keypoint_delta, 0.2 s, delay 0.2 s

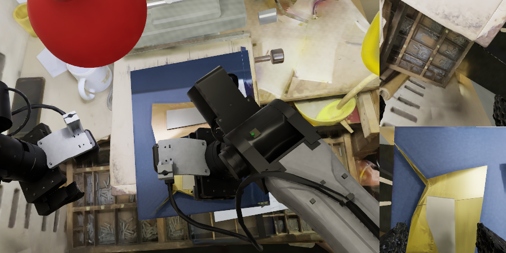R -71 540 119, -51 86 -2, -8 -3 100, 59. L -306 532 125, 8 100 5, 54 0 -84, 93. Camera 710, -14 92 35, 99 15 0

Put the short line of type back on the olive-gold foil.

R550450445497497495497497504 L500500500502500496498500504
